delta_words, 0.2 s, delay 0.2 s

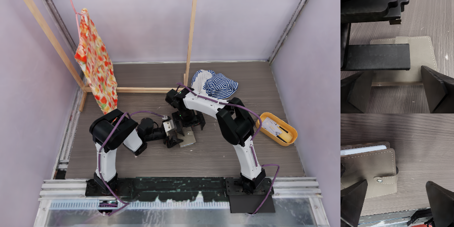R 90 926 435, 20 98 5, 95 -21 24, 87. L 26 929 419, 94 22 25, 25 3 -97, 71. Camera 968, -2 87 50, 100 2 0

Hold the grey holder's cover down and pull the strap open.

R right 10 down 1 away 2 tipaway 0 open 1 L left 4 down 14 near 7 tipnear 2 tipleft 2 close 1
